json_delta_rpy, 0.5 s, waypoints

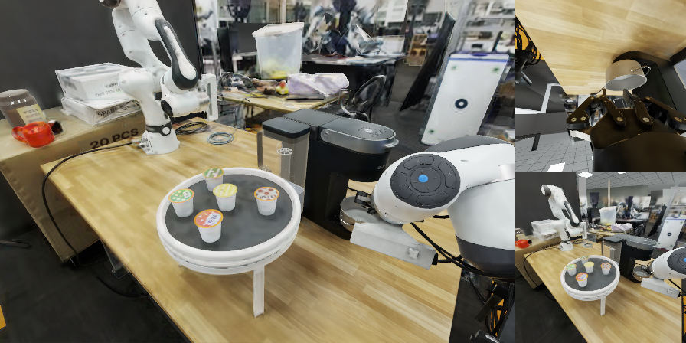R 460 47 128, 34 -64 -68, 90 42 5, 44. Camera 261 584 527, 69 -52 -50, -61 -79 -2

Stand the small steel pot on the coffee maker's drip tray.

{"arm": {"position": {"x": -13.2, "y": -2.0, "z": 0.8}, "rotation": {"roll": 1.0, "pitch": 1.3, "yaw": -1.2}}}
